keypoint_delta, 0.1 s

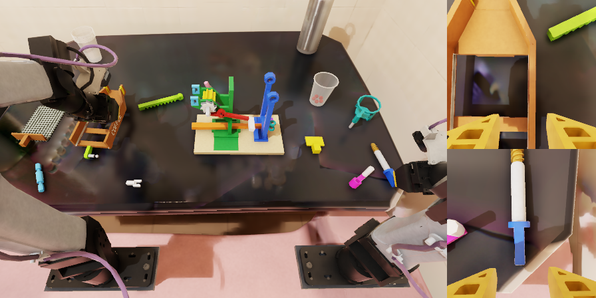R 429 490 261, -3 89 45, 100 0 7, 35. L -305 460 433, 3 85 53, 100 1 -7, 31. Camera 547, 0 82 57, 100 0 0

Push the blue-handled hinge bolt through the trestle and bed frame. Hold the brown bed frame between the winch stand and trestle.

R500500500505500500496499500 L503500498499501498508502499
